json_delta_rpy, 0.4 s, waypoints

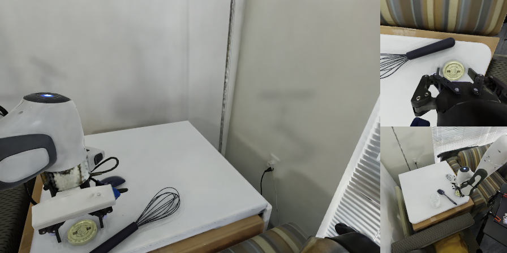R 515 41 8, 0 0 -100, -87 50 0, 87. Camera 334 -360 492, 76 47 -45, 54 -84 4

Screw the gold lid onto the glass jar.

{"arm": {"position": {"x": 0.1, "y": 0.4, "z": 0.0}, "rotation": {"roll": 0.0, "pitch": 0.0, "yaw": -0.5}, "grip": 0.95}}
